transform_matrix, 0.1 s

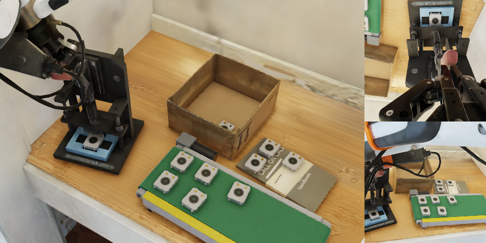R 552 215 326, 33 9 -94, -29 96 -1, 9. Camera 149 -369 899, 54 40 -74, 59 -81 0
matrix: -0.898 -0.294 0.326 0.552 -0.281 0.956 0.089 0.215 -0.338 -0.011 -0.941 0.326; gripper: 0.009

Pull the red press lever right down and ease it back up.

matrix: -0.902 -0.319 0.291 0.586 -0.304 0.948 0.097 0.227 -0.306 -0.001 -0.952 0.365
